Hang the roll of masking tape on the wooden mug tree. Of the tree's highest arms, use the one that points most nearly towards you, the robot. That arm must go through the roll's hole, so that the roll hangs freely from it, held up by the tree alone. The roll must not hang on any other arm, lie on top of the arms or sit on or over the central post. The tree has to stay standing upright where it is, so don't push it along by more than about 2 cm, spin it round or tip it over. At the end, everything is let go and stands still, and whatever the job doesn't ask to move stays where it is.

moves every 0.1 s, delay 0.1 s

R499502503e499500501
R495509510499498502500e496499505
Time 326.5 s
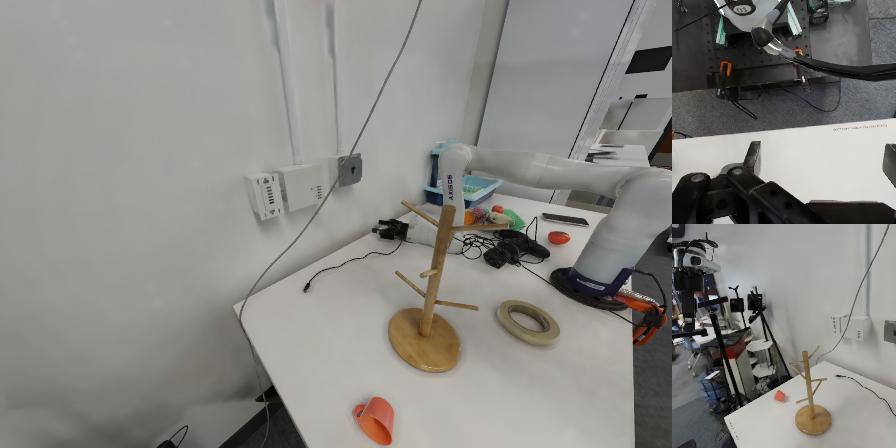C527 R584498254527595485417515446087e664435200

R490520522497496504500e491498511
R485533538496493507500e486497518
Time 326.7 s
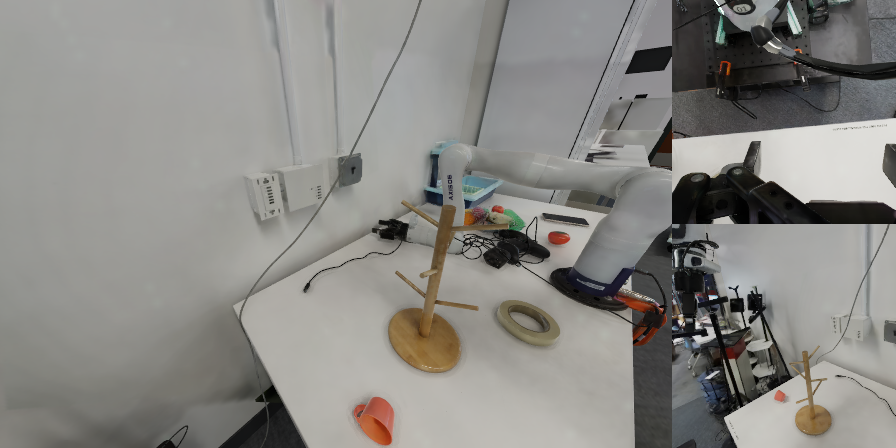C527 R583498254527595485417515446087e664435200

R483546552495491509500e480497526
R483559564494488511500e476497534
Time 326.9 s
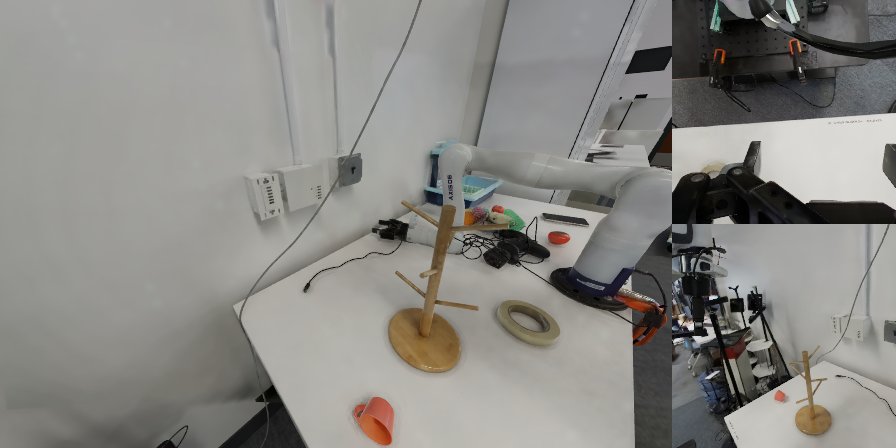C527 R581503260523596484419510442087e662435203

R485570572494486512500e473498540
R490579578495485513500e471500545
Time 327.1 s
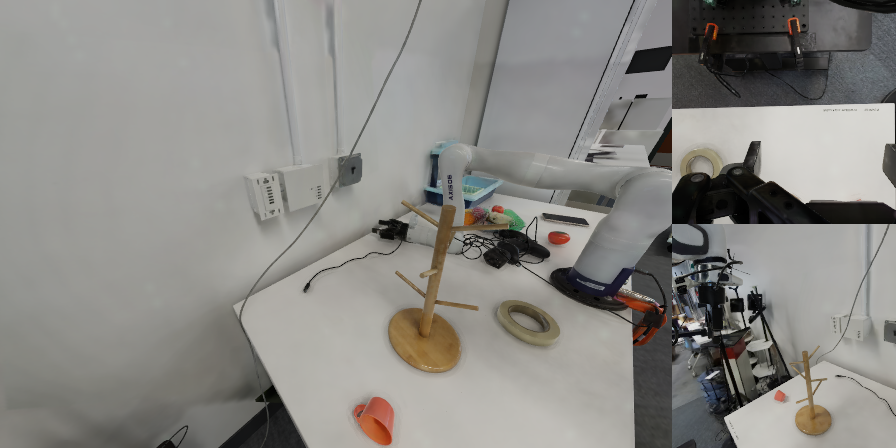C527 R578512269519597483422504438087e658434207

R497587582497484514500e471503549
R506593582499483514500e472506552
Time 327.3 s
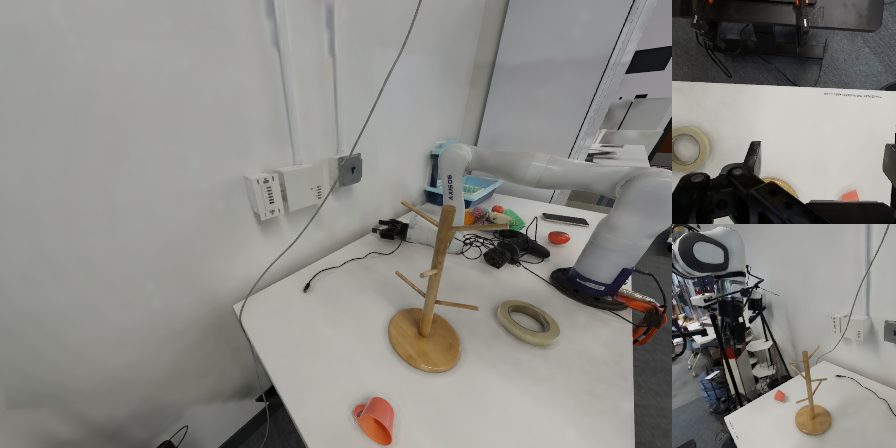C527 R577524281513597482427497432087e654434214

R515598580501482513500e473509554
R525600576503481512500e475513556
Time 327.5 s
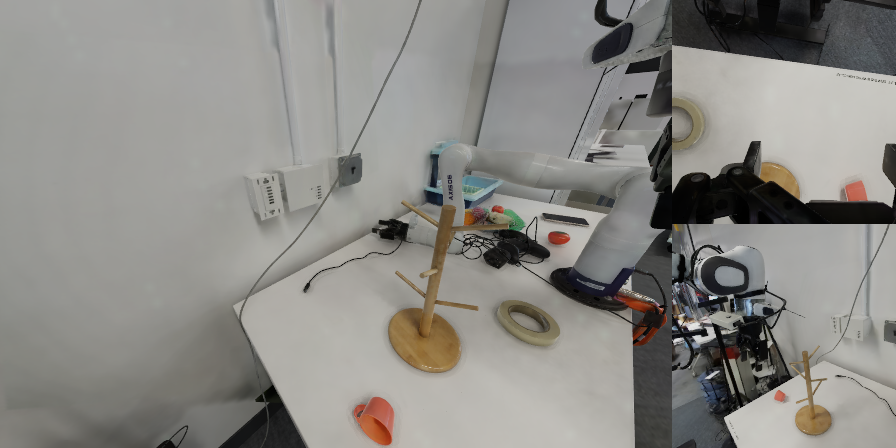C527 R578538294508598482433492426087e650435222

R534600570504481510500e477516556
R542598563506481508500e480519555
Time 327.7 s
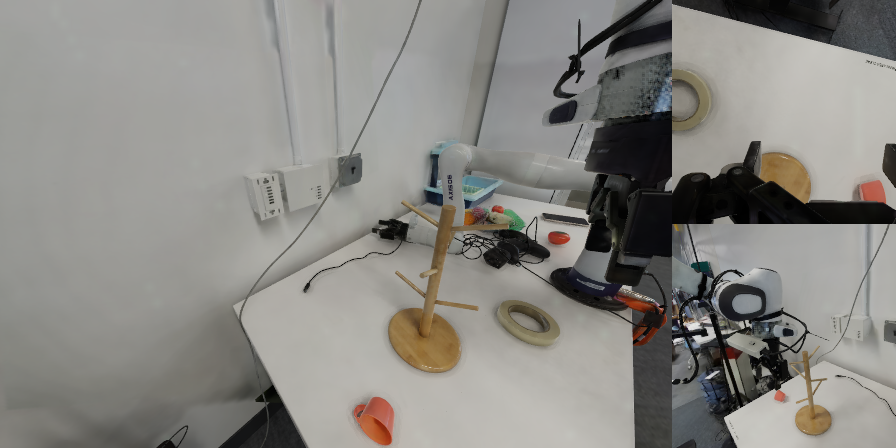C527 R582554305503599484441489420087e647437230

R550593556507482507500e484521553
R554587547508482505500e487522550
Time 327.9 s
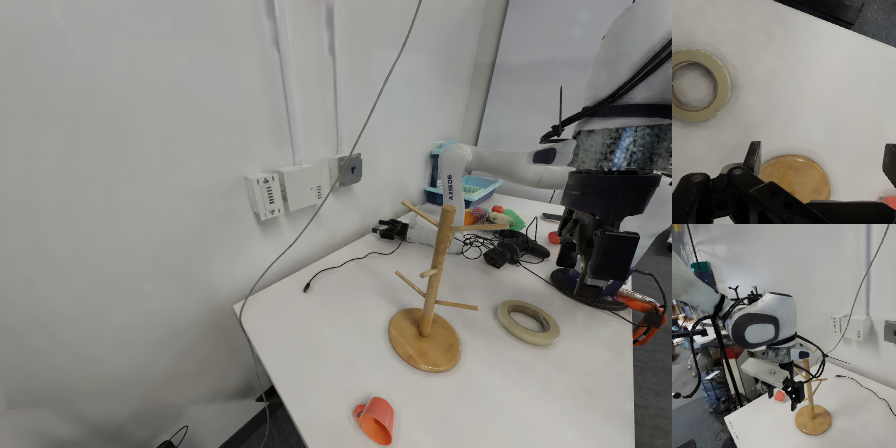C527 R589569315500599487449489415087e644440238

R557578538508483503500e490522545
R555568530508484502500e493522540
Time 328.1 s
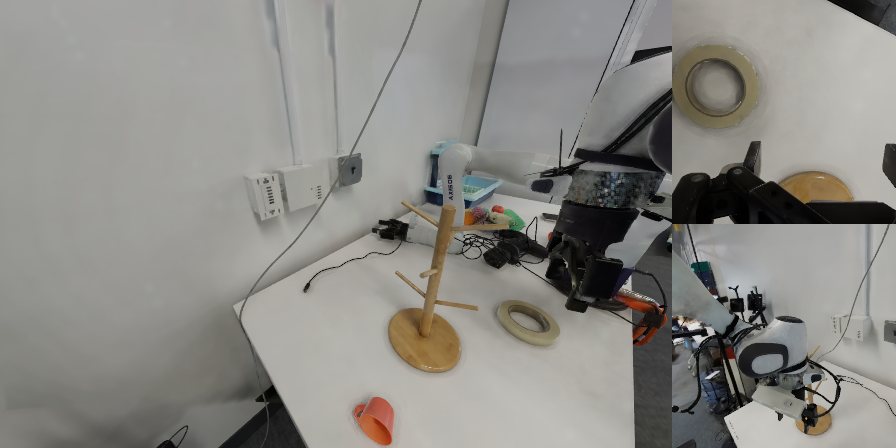C527 R598583321499600490457491410087e642443246

R551557523507485501500e495520535
R544546517507487500500e497518528
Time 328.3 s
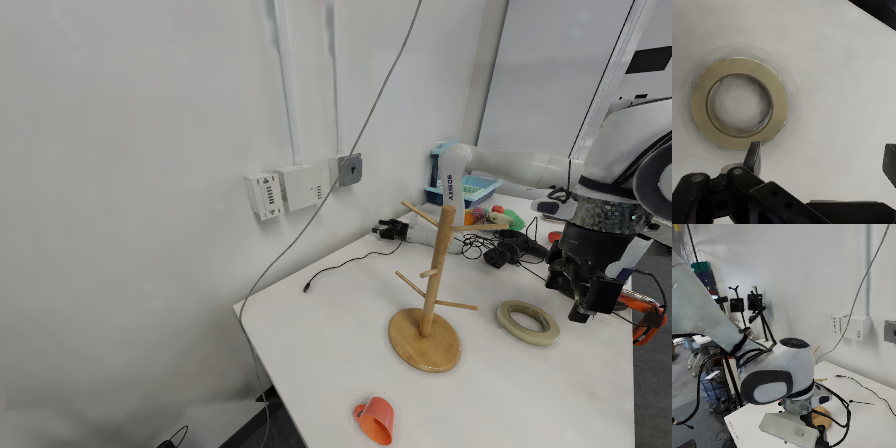C527 R605591325499600493462493408087e641446251

R535534512506490500500e498514521
R523521509505493500500e499509513
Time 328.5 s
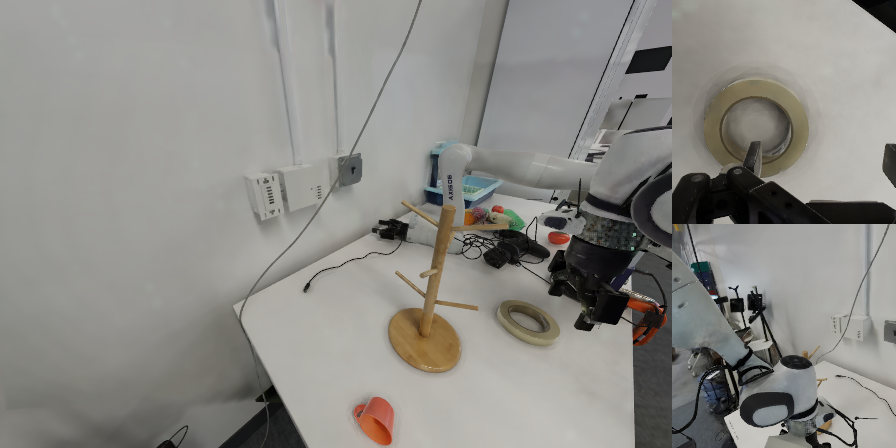C527 R614601327500600496470496405087e640449257

R512510506503495500500e500504507
R505502505502497501500
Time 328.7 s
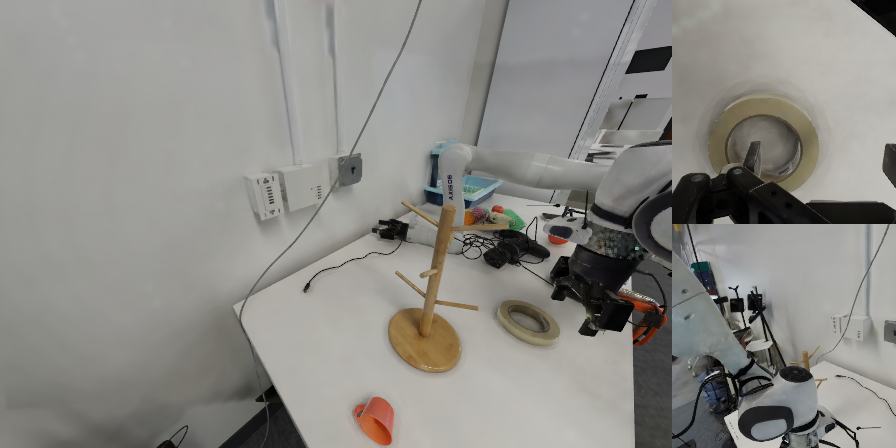C527 R618605328500600497472498404087e640451259

R502498505
R502497505
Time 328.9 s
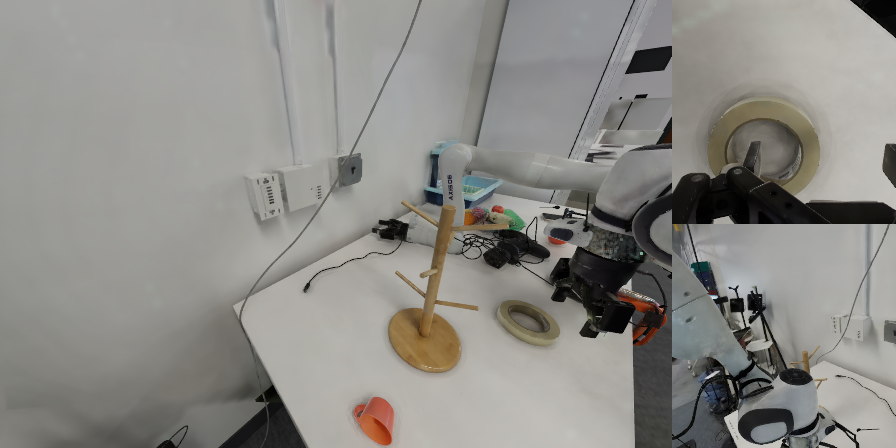C527 R618606328500600498473498404087e640451260

R502497505
R501497505
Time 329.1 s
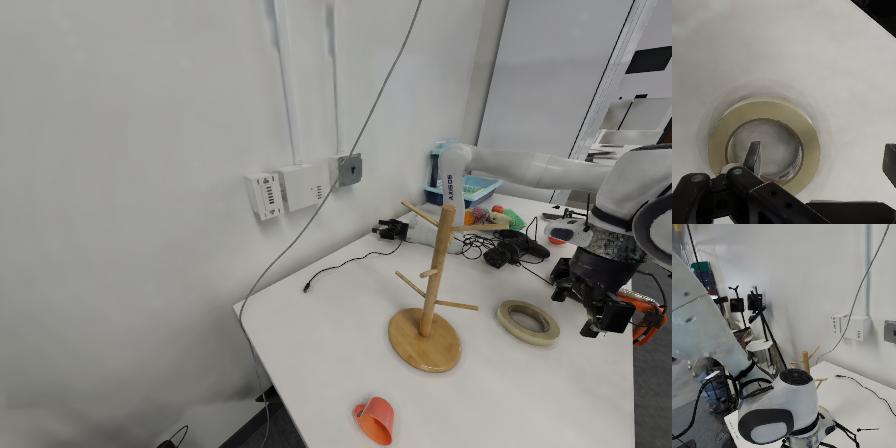C527 R618606328500600498474498403087e640451260

R501498503
R500498501
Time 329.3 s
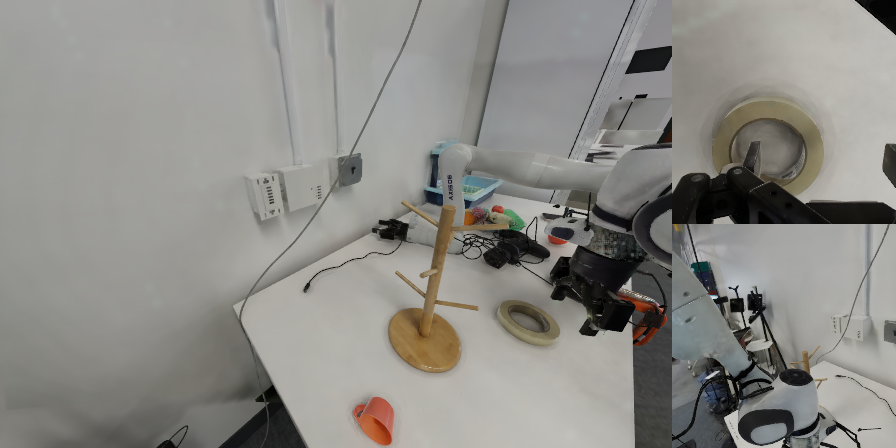C527 R619605329500600499474499403087e640451260

hold
R498499499
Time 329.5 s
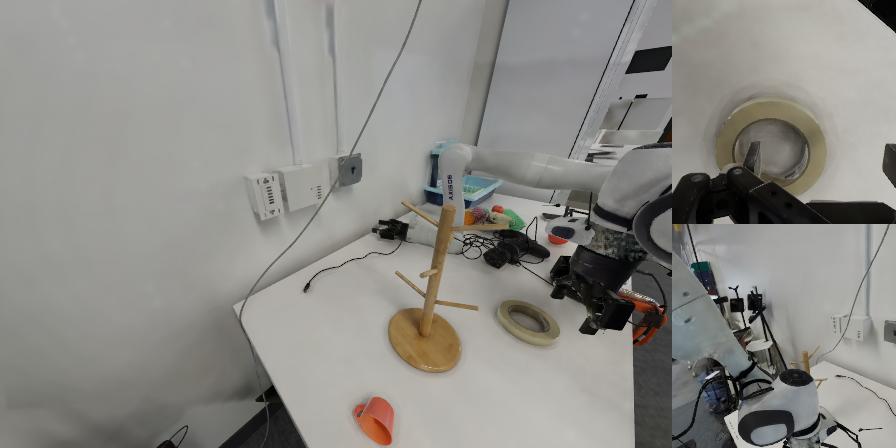C527 R619605329500600499475499403087e640451260

R498499498
R499499498
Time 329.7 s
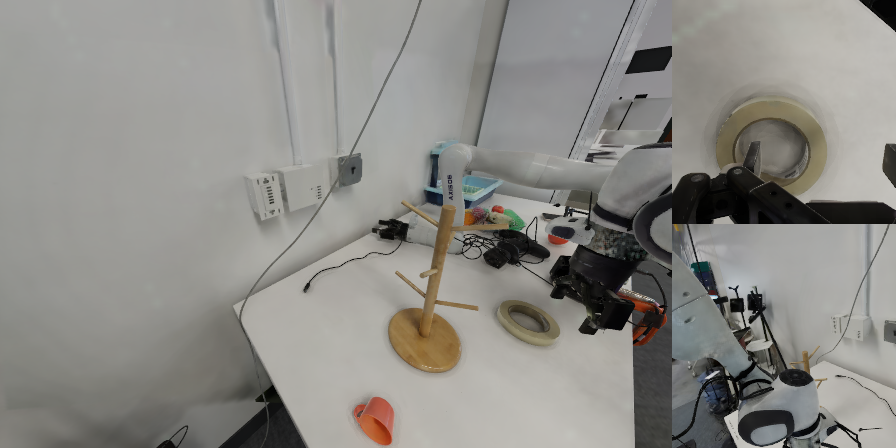C527 R619605330500600499475499403087e640451260

hold
hold
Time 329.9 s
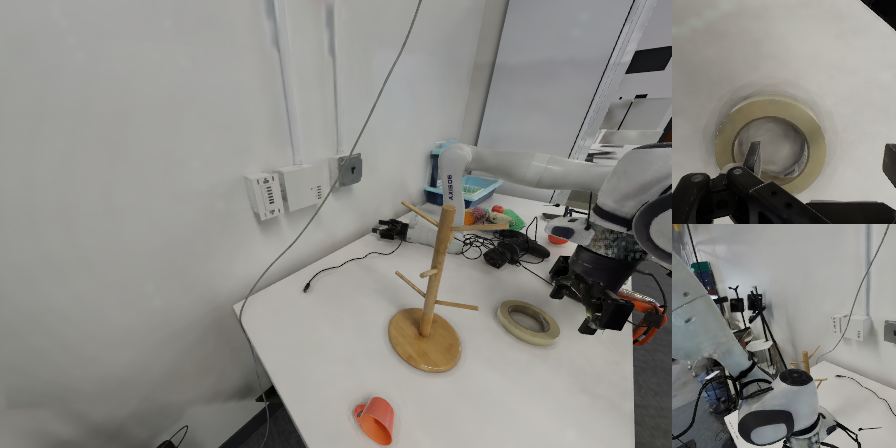C527 R618605329500600499475499403087e640451260

hold
hold
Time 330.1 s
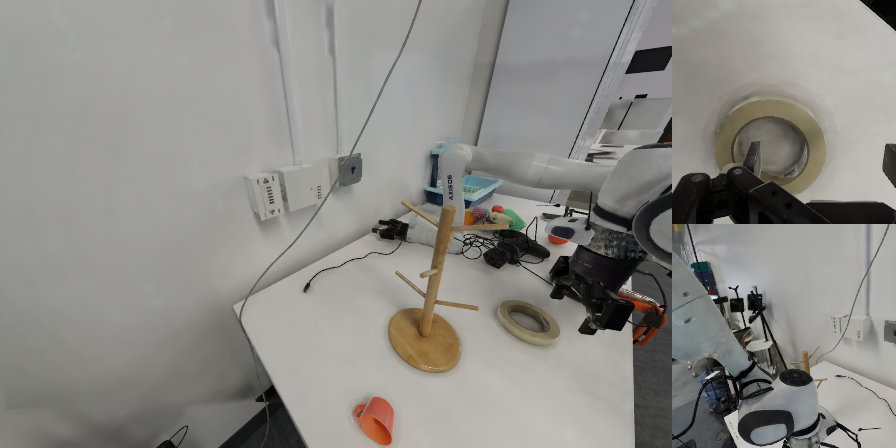C527 R619605329499600499475499403087e640451260

hold
hold
hold
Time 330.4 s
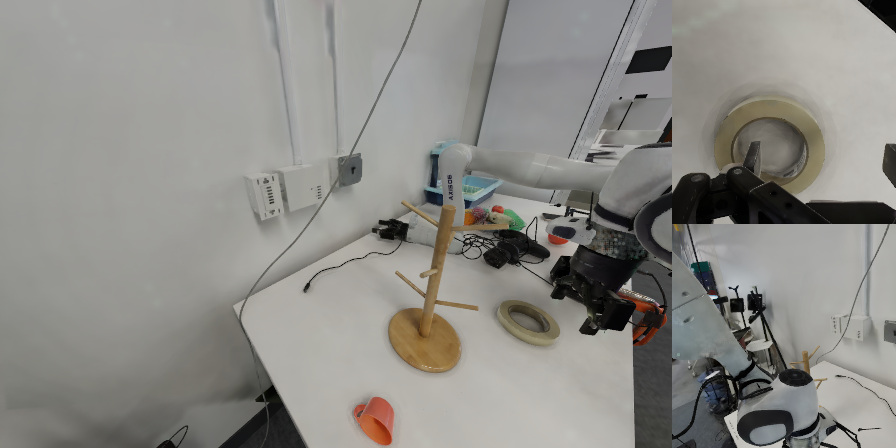C527 R619605329499600499475499403087e640451260

hold
hold
R489511501500500499465
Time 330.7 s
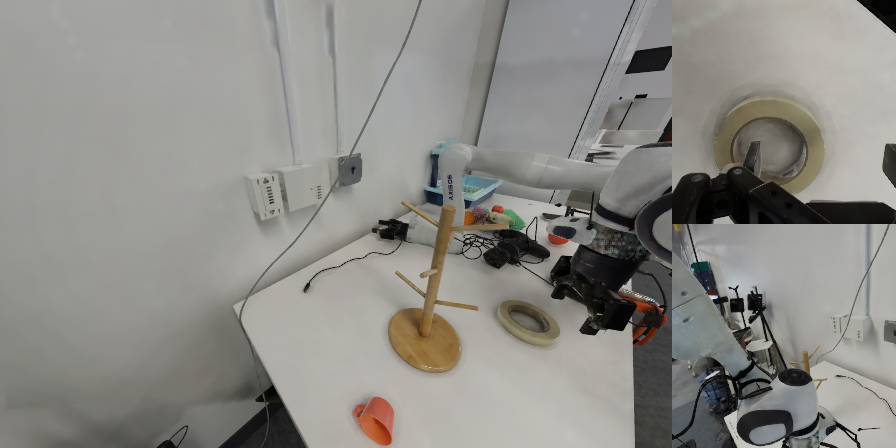C527 R619605329499600499475499403087e640451259

R479522502500500499465
R479524502500500499467
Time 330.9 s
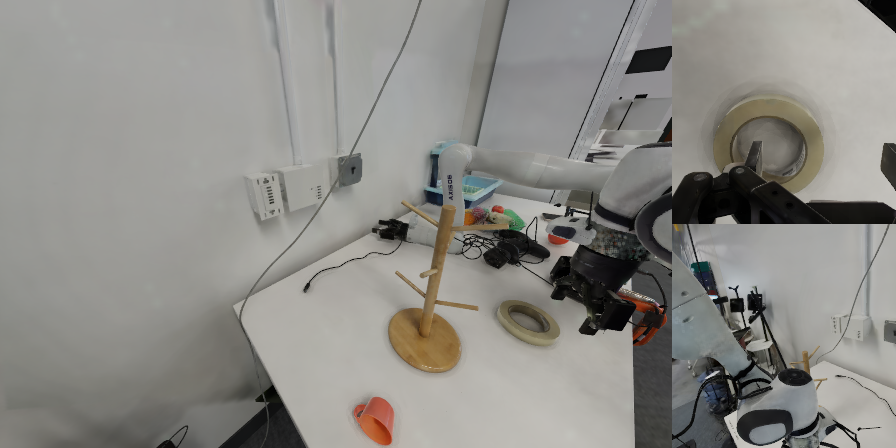C527 R618605329499600499475499403080e640451260

R480533504500501499477
R483536507500502499486
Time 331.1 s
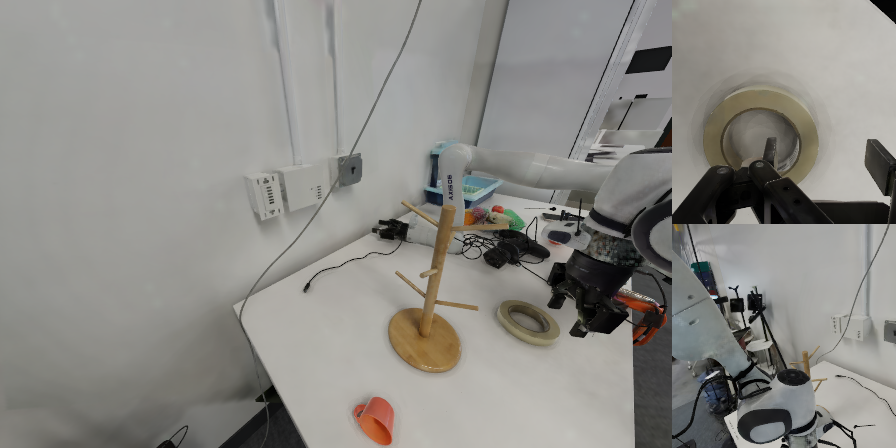C527 R615607328499600499476499403062e639452261

R485537509500502499495
R487535509
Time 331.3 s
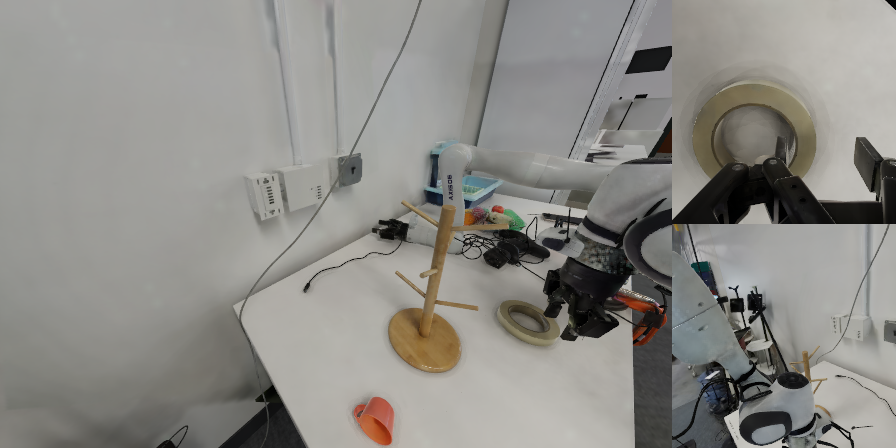C527 R613611327499600499476499403052e637455263

R488531509
R489525509
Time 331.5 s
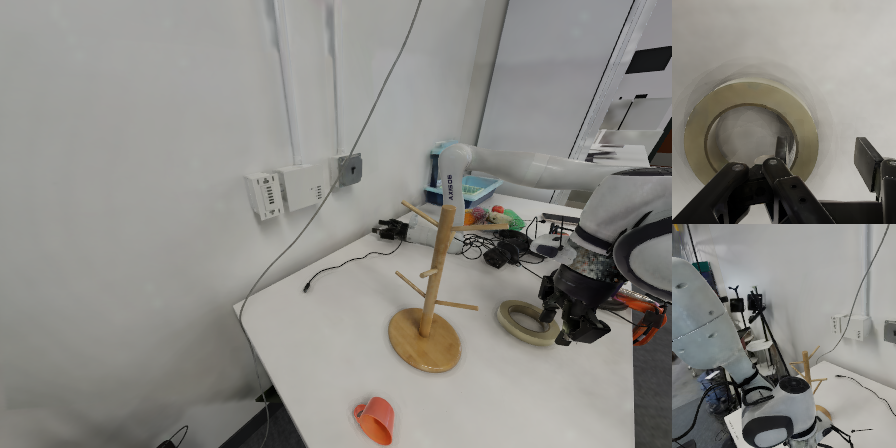C527 R612614327499600499476499403052e636457265

R491521508
R492519508
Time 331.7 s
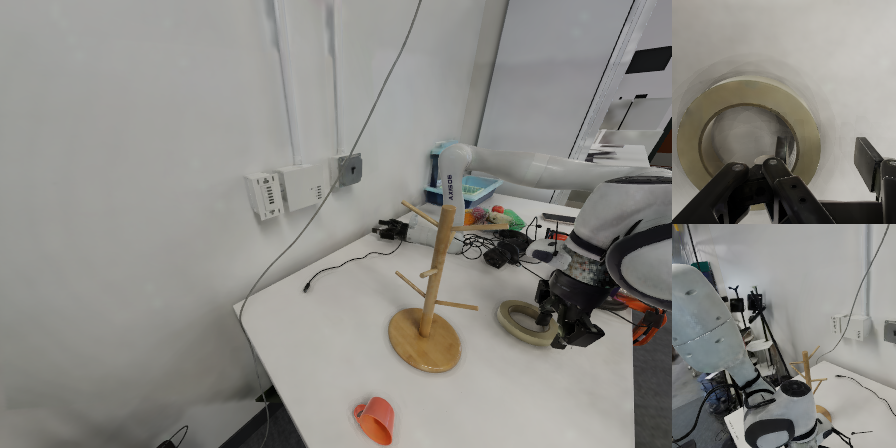C527 R611618328499600499476499403052e635459267

R493519507
R494519507
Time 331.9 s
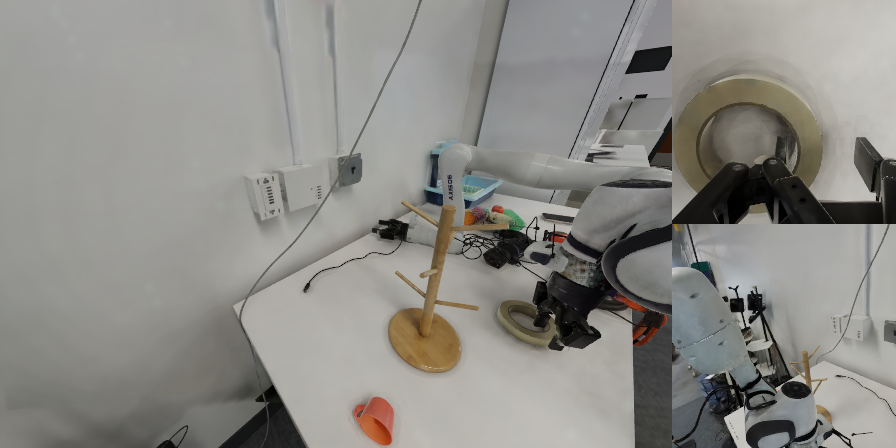C527 R611619328499600499476499403052e634460268

R494520507
R494519507
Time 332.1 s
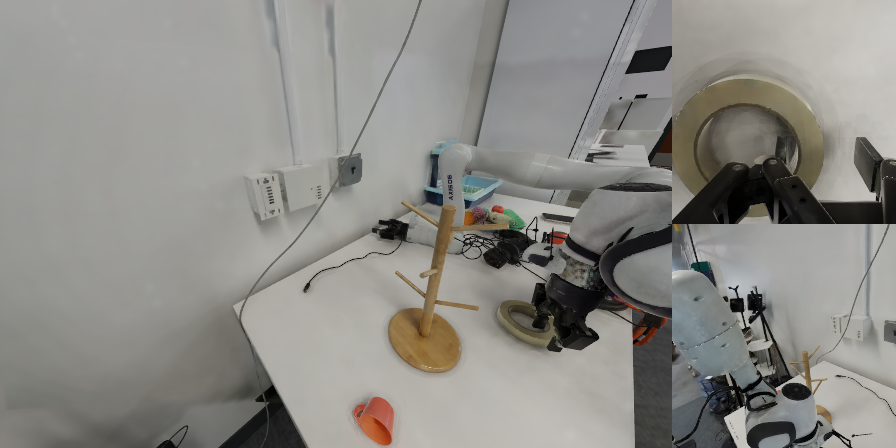C527 R611620328499600499476499403052e634461269

R494516507
R494513507
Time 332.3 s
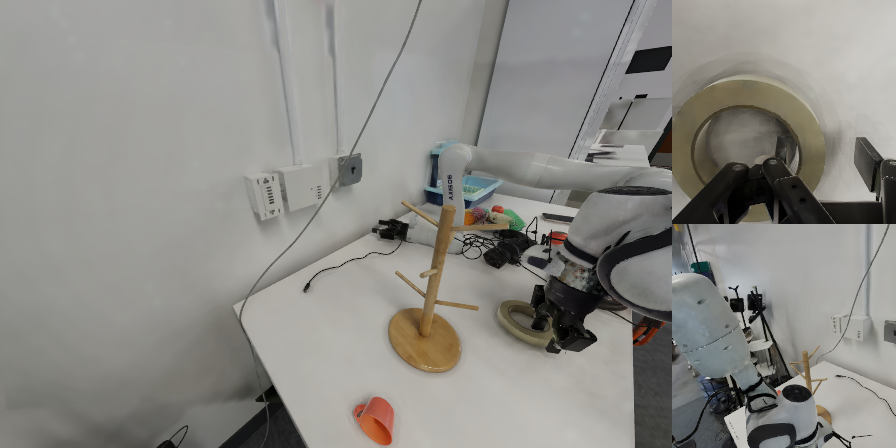C527 R611622328499600499476499403052e633462269

R494511506
R495510506
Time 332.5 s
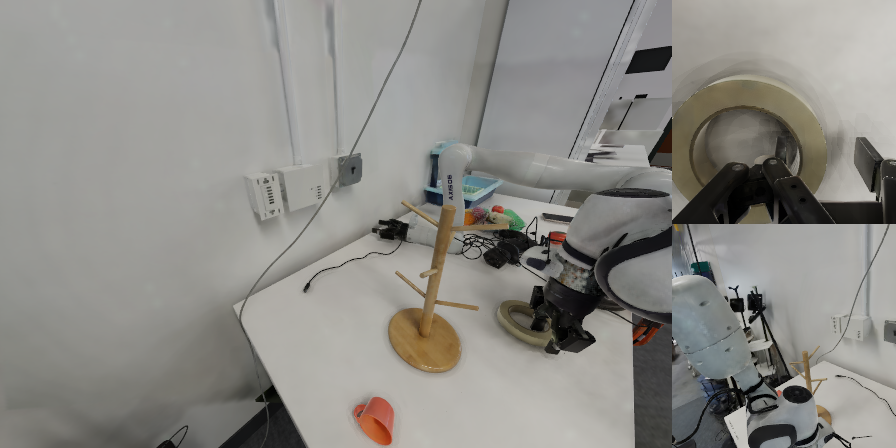C527 R611622328499600499476499403052e633463270

R496509505
R498507504
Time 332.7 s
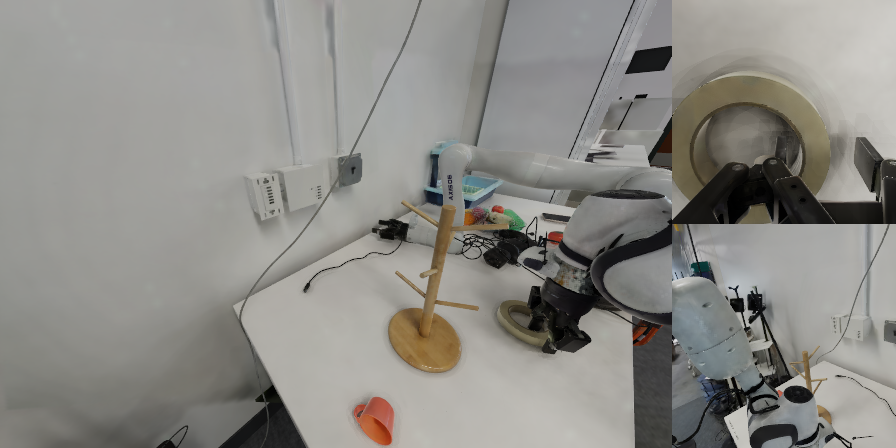C527 R610623329499600499476499403052e633463270

R500504503
R502501502
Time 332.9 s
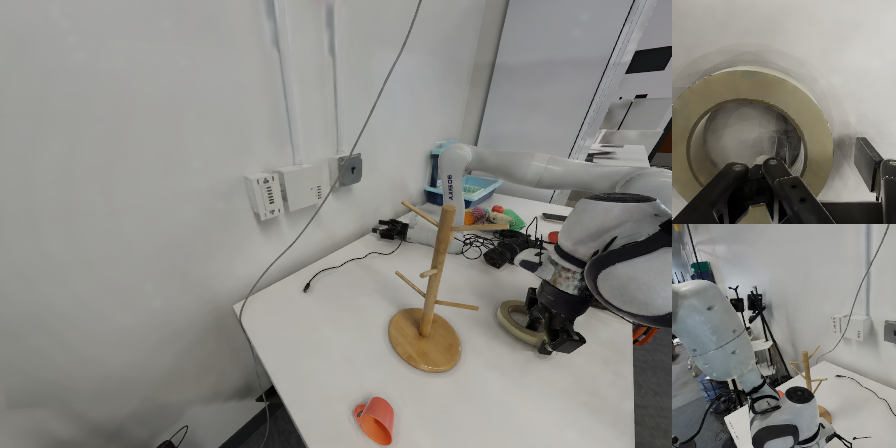C527 R609625329499600499475499403052e632465271

R503499501
R503498500
